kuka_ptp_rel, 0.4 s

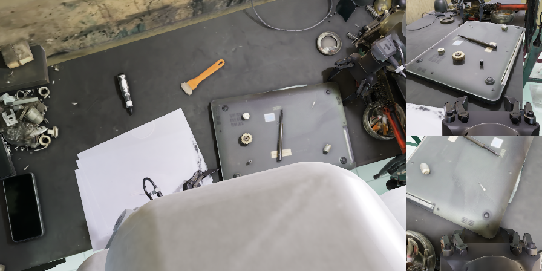R joints 19 17 -97 71 16 34 -52, 328 -446 18, -14 39 -91, 94 35 0, 68. L joints 91 -68 1 -109 23 12 33, 166 -92 12, 25 -78 -58, -95 -31 0, 67. Camera 104 -20 1125, 17 -4 -98, -25 -97 0

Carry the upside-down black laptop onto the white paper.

R: PTP_REL {A1 -0.07, A2 -0.07, A3 0.02, A4 0.91, A5 -0.24, A6 -0.38, A7 0.18}
R: GRIP(57.1)
L: PTP_REL {A1 -0.10, A2 -0.29, A3 0.12, A4 0.01, A5 -0.07, A6 -0.42, A7 -0.05}
L: GRIP(57.5)
